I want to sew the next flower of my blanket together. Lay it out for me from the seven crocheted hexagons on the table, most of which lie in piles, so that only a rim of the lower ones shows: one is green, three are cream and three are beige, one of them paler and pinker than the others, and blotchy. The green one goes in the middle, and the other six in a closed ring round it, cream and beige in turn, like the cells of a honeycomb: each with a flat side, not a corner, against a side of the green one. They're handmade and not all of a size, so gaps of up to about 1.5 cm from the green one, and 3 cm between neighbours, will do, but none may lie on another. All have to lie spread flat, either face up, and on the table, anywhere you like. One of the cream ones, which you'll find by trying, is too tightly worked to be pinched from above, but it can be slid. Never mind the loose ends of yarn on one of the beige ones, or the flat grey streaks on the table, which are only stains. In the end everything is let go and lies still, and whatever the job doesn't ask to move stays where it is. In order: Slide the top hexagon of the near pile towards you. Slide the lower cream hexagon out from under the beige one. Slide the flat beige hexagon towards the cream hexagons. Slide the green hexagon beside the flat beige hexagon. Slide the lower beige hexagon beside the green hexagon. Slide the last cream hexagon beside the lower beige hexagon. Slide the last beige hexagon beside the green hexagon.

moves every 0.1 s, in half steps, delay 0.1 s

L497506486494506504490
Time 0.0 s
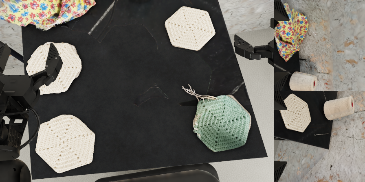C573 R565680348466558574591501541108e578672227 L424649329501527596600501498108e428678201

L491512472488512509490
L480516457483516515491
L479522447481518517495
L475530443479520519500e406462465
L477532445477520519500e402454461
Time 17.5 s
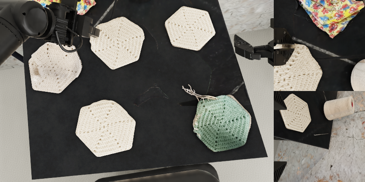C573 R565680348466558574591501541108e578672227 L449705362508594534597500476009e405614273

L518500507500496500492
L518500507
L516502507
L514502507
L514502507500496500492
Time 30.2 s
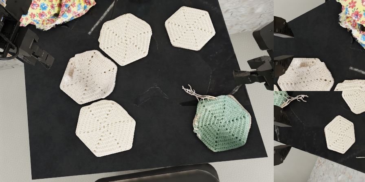C573 R562689318480591535583497556044e619636240 L414690329500600500596500471043e392593264

R504530454479492485500
R497532448475490485500e508436548
R500524460481492487500e504448538 Le508480502
R503520472487494487500 Le508480502
R500522470485494489500 L496500500
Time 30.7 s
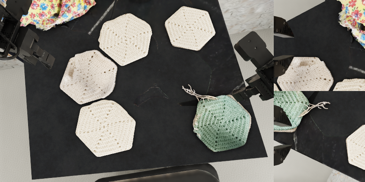C573 R562696306490598517578498562044e623621249 L414690329501600500596500471043e392592264

R492524470484492491500
R493518478488494493500
R493514484492496496500e493492520
R497512488494496496500e497486516
R502510492494496494500 Le508484502
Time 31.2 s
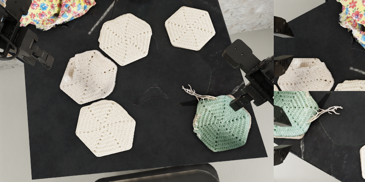C573 R561701300495600506576500566044e620623255 L414690329500600500596500471043e392591264

R502512492494498494500 Le508484502
R497512488494498496500 L496498500
R497512486494496498500
R497510488494496498500
R496506494e497490510
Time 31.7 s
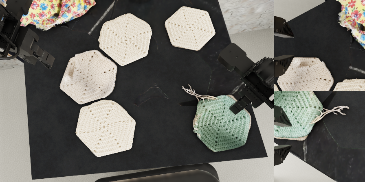C573 R562703298500600501574499567044e618623258 L414690329500600500596500471043e393589264

R496502498e500488508
R506500504
R504502502
hold
hold
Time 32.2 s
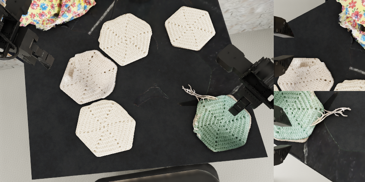C573 R561704297500600500574500567044e618622259 L414690329500600500596500471043e393589264

hold
hold
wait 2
R500506500
R500512500
R498512500
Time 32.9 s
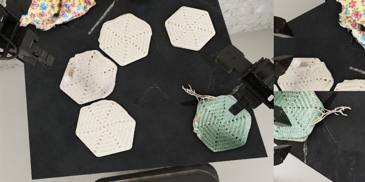C573 R562704297500600500574500568044e618622259 L414690329500600500596500471043e393589264

R498512502
R500514502
R500510502e502488504
R500510502e504484504
R502510502
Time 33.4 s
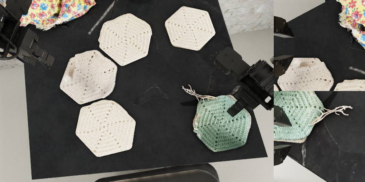C573 R561708297500600500574500568044e618623259 L414690329500600500596500471043e393589264

R500510500
R500510500
R498512500
R498512500
R500500500
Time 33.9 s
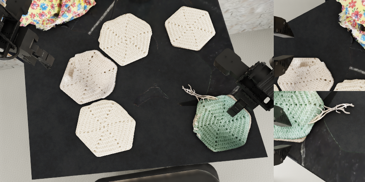C573 R561710297500600500573500568044e618622259 L414690329500600500596500471043e393589264

R500500500
hold
hold
R498492498
R498484498
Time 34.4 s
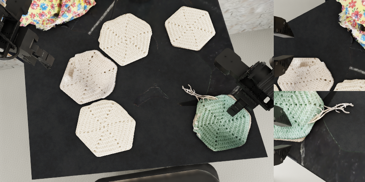C573 R561709298500600500573499568044e618622259 L414690329500600500596500471043e393589264

R498488500
R500494498
R500498496500498500460
R498498496500498500460
R498500498500500502466
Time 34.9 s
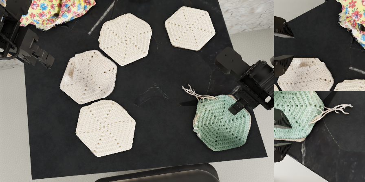C573 R561708298501600501573499568025e618622259 L414690329500600500596500471043e393589264

R500500500500500502485
R502498504500500500492
R500498502500500500492
R496500498500500500492
R498502496
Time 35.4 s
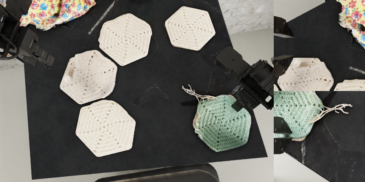C573 R562708298500600501573499568009e618622259 L414690329500600500596500471043e393589264

R498502496
hold
hold
hold
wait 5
R479492511
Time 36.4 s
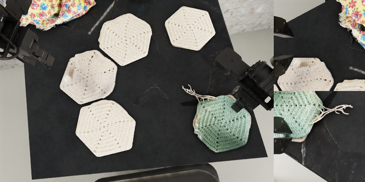C573 R561708298500600501573499568009e617622260 L414690329500600500596500471043e393589264

R459486522
R440490533500498502492
R436496537
R438498535
R438498535500498500492e453498552
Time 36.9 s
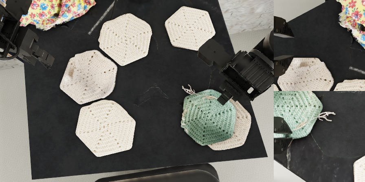C573 R550706304500600500573500569009e610626268 L414690329500600500596500471043e393589264

R438498537e451494552
R442496535500496500492
R440498533
R438498535
R440498533502498500492
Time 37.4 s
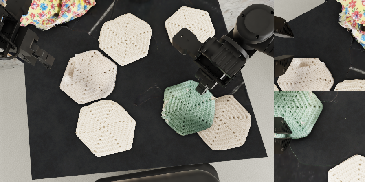C573 R535706312500600500571500570009e597627280 L414690329500600500596500471043e393589264

R440500533e446486537
R436502535500498500492e440482539
R446500539
R444500537502496498492
R440502539
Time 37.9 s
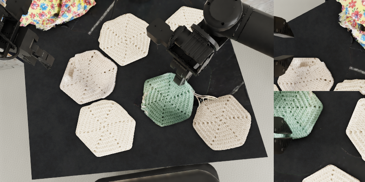C573 R519706319500600499570501571009e582625289 L414690329500600500596500471043e393589264

R442502535
R452502532e447478521
R463502526502498500492e457472518
R473498527
R479500521
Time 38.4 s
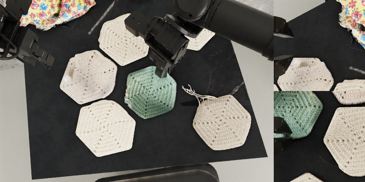C573 R506707325499600499569501573009e568622294 L414690329500600500596500471043e393589264

R481502515
R485502513
R493502510e490476507
R493500510e492472508
R497498514
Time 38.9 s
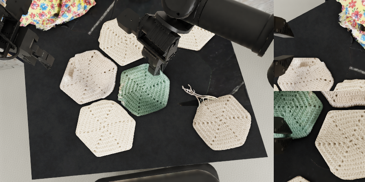C573 R502707327499600499569501573009e562620295 L414690329500600500596500471043e393589264

R489500511502498498492
R489502511
R493500510
R500500508e498484504
R504500506e502484504
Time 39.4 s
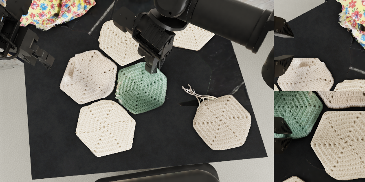C573 R499707329500600499568501573009e559617296 L414690329500600500596500471043e393589264

R504498506
hold
hold
hold
R500498502500500500535
R500498502500500500535
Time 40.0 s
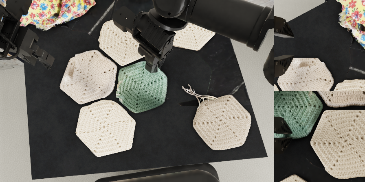C573 R500707330500600500568500573011e560615296 L414690329500600500596500471043e393589264

R514480493500500500529
R529464485500502500513
R549468478
R562480471500504500500e581478490
R562488467e577482486
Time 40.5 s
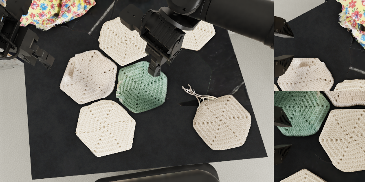C573 R506701326500600500569500572042e568613296 L414690329500600500596500471043e393589264

R564492469500504500500
R564496465500506500500
R564498465
R562500463498504500500
R564502463498506500500
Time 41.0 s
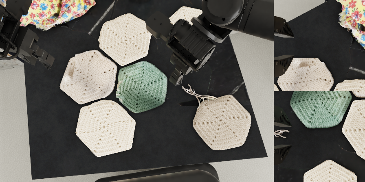C573 R522700319500600501572499570042e587611290 L414690329500600500596500471043e393589264

R562504467
R560506465498504502500
R564506467500506502500
R564506471
R562506471500504500500
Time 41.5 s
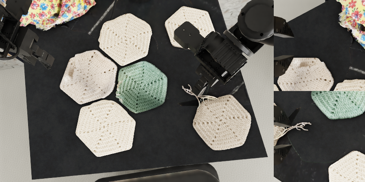C573 R537701310499600499575501566042e602611281 L414690329500600500596500471043e393589264

R564508469500504498500
R562510469502506498500
R558510471
R553510475500504500500
R545510478
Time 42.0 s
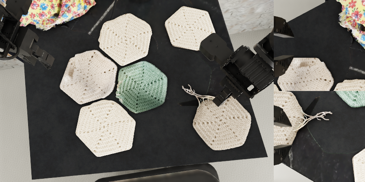C573 R552703303500600500577500563042e613610270 L414690329500600500596500471043e393589264

R537508484
R527506487500502500500
R522506491
R518506493
R516506495
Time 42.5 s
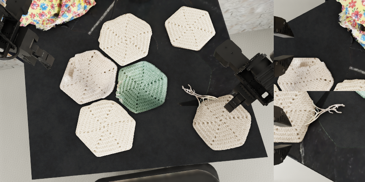C573 R559705299499600499579501562042e618609264 L414690329500600500596500471043e393589264

R514506495
R514506495502502500500
R514504495
R514504495
R510502499
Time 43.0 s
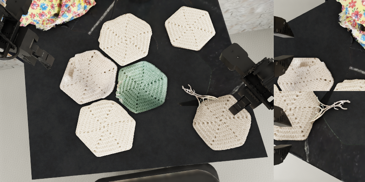C573 R563706297499600499579501561042e620609261 L414690329500600500596500471043e393589264

R504502502
hold
hold
hold
hold
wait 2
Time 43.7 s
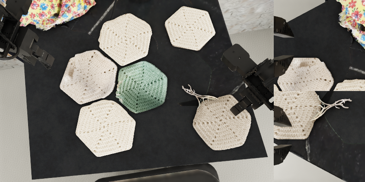C573 R563706297499600500579501561042e621609260 L414690329500600500596500471043e393589264

hold
R502506500
R502512500
R500512500
R500512498
R502514498
R502510496498500498460
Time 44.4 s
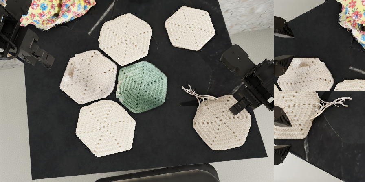C573 R563708298499600500579500561042e621609260 L414690329500600500596500471043e393589264

R500504496498500498460
R498502494498502500467
R498502494498502502486
R500500494498500502492
R502500494498500500492
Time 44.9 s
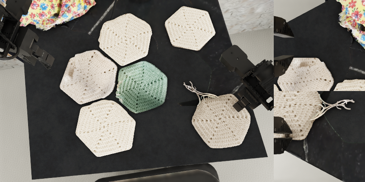C573 R563709298500600500579500561009e620610261 L414690329500600500596500471043e393589264

R502500498500500500492
hold
hold
hold
hold
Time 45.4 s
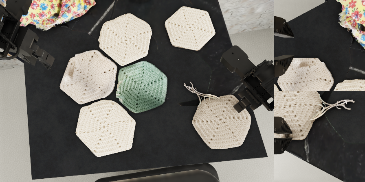C573 R564709297499600500579501561009e620610261 L414690329500600500596500471043e393589264

R478492497500496500492
R456482492500492500492
R431486486500488502492
R425496486500486500492
R429500484498486500492
R429500484498488502492
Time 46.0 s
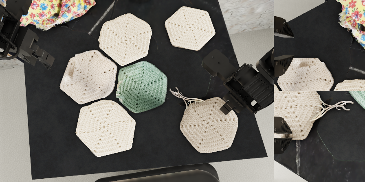C573 R551707295501600500574499567009e615612268 L414690329500600500596500471043e393589264

R427498486498488502492
R431500486498488500492
R430500490500490500492
R428500490500490500492e450528535
R431500488498490502492e450528533
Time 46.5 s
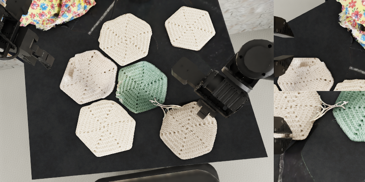C573 R535707293501600501567499574009e605616278 L414690329500600500596500471043e393589264

R438500491498492502492
R452498496498494500492
R462498496
R470500498500496500492
R476500499
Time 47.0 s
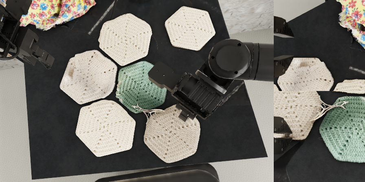C573 R522707292500600500563500578009e595620284 L414690329500600500596500471043e393589264

R480500497
R486500497
R486500497498498502492
R486498499
R484498501
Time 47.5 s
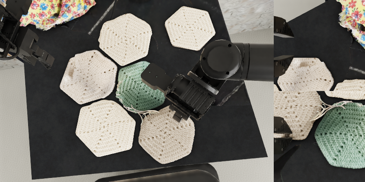C573 R518708291500600500562500579009e592620286 L414690329500600500596500471043e393589264

R484498501
R488498499
R494498498
hold
hold
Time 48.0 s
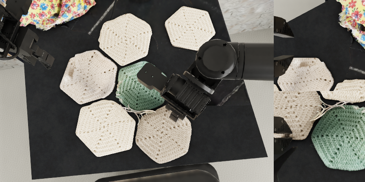C573 R516707292500600500561500579009e590620287 L414690329500600500596500471043e393589264

hold
R498498498498498500535
R500496500500498500535
R505478514500502500529
R511460529500506500512
R519462555504512502500
R524472569506516502500
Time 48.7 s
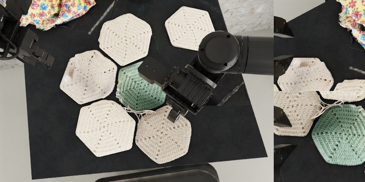C573 R517703295499600499563501578041e591618287 L414690329500600500596500471043e393589264

R526480569506516502500
R524484569504516502500
R528488574506516502500
R528492574506516502500
R528494572506518502500
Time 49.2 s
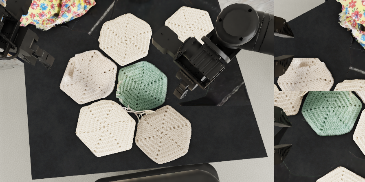C573 R523699311497600503573500568041e594614286 L414690329500600500596500471043e393589264

R530496576506518500500
R530496574506516500500
R528498574506516502500
R526500573506516502500e494508502
R528500572504516502500e490510503
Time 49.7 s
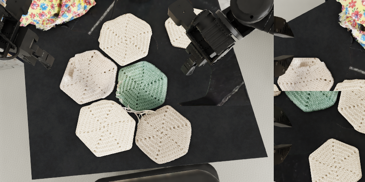C573 R530698328496600507582499557041e594613286 L414690329500600500596500471043e393589264

R525504567504516502500
R528506572506516500500
R527506567504516502500
R528504570504516502500
R530504574504516500500
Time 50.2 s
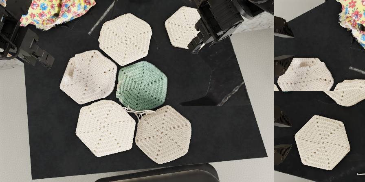C573 R536700345495599510590500545041e591614288 L414690329500600500596500471043e393589264

R528506570504516500500
R527506565506516502500
R525508557504514500500
R522506549504512500500
R516506541502508500500
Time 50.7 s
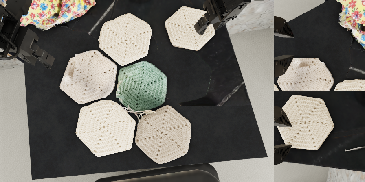C573 R542702360495599514595501532041e584613291 L414690329500600500596500471043e393589264

R517506529502506500500
R513504523502506498500
R513506521
R509506518502504498500
R509504514
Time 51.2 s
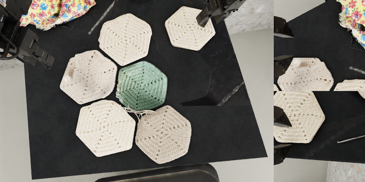C573 R544703367495599516596501527041e580613293 L414690329500600500596500471043e393589264

R511506515500504500500
R511506515
R511504515502504498500
R508502508
R506502502
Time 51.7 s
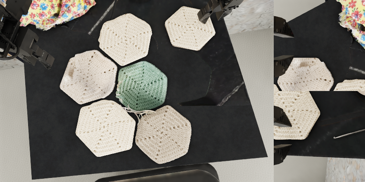C573 R546704370495598517597501524041e577612294 L414690329500600500596500471043e393589264

hold
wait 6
R502506500
R502510502
R500514502
R498516500
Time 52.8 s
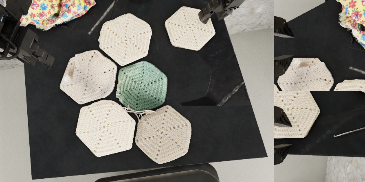C573 R547705371495598517597501524041e577613294 L414690329500600500596500471043e393589264

R498512498
R500512500
R500514500
R500514498
R500512498
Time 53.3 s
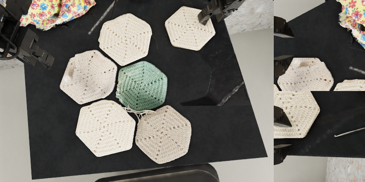C573 R547708371495598517597501524041e576614294 L414690329500600500596500471043e393589264

R498512500
R498512500
R498512500
R500500500
R500500500
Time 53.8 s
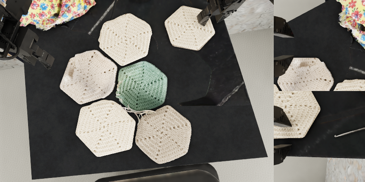C573 R546709371495598517597501524042e575615294 L414690329500600500596500471043e393589264

hold
hold
R500492500
R500484500
R498486500
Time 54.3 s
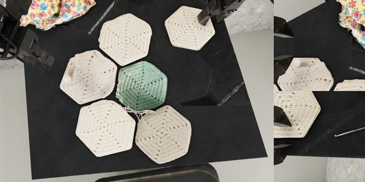C573 R547709371496598517597500524042e575614294 L414690329500600500596500471043e393589264

R494494500
R492498498500500504460
R492498498500500504460
R494498500500502502467
R494498500500502502487
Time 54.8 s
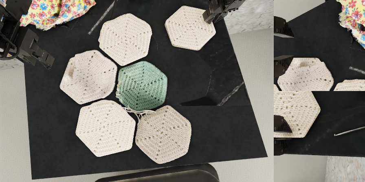C573 R547707371496598517597500524011e575614294 L414690329500600500596500471043e393589264

R494500500500500502492
R496500500500500502492
R500500500500500500492
hold
hold
